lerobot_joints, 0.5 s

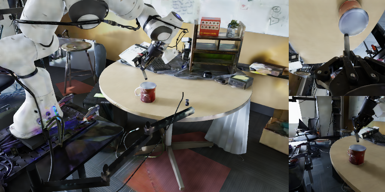R joints -87 47 64 -111 -15 115 -114, 514 -186 183, -3 53 -85, -100 -9 -2, 15. Camera -433 -858 656, 71 50 -49, 57 -82 0
{"j1.pos": -86.9, "j2.pos": 46.6, "j3.pos": 63.6, "j4.pos": -110.5, "j5.pos": -15.0, "j6.pos": 115.3, "j7.pos": -113.7, "grip.pos": 17}

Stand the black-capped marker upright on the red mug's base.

{"j1.pos": -87.2, "j2.pos": 61.1, "j3.pos": 61.6, "j4.pos": -92.3, "j5.pos": -7.2, "j6.pos": 95.8, "j7.pos": -118.4, "grip.pos": 0}
